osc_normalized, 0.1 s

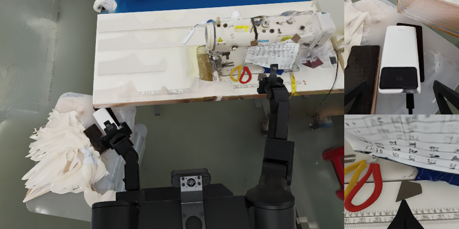R 587 -405 42, 79 0 -61, -1 -100 -1, 0. L 415 318 -51, 66 44 -61, 56 -83 0, 92. Camera 8 39 1108, 37 -1 -93, -6 -100 -2

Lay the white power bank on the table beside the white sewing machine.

[0.000, -0.005, -0.002, 0.000, 0.000, 0.000, 1.00, 0.000, 0.000, 0.000, 0.000, 0.000, 0.000, -0.84]
